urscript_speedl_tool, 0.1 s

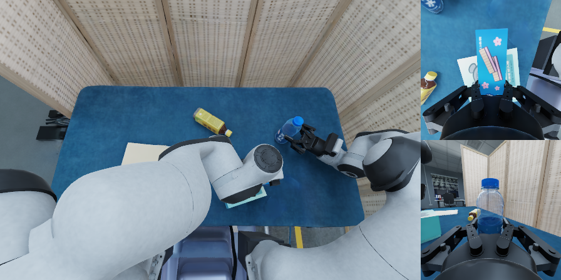R 366 757 334, -84 -5 54, 54 -2 84, 59. L 140 733 112, 1 100 0, 13 0 -99, 45. Camera 857, 1 93 36, 100 -1 0

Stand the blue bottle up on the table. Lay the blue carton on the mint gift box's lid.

speedl(in_tool([0.000, 0.000, 0.000, 0.00, 0.00, 0.00]), a=5) # right
rq_move(196) # right
speedl(in_tool([0.000, 0.000, 0.000, 0.00, 0.00, 0.00]), a=5) # left
rq_move(239) # left
